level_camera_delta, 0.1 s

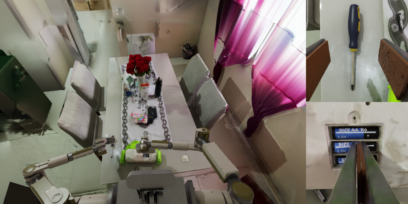R -55 1244 466, 1 100 0, 100 -1 -1, 0. L -360 1173 548, -5 91 41, 99 0 13, 52. Camera 1302, 0 77 64, 100 0 0

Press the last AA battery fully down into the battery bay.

R503502500500500500500 L499503499500500501499
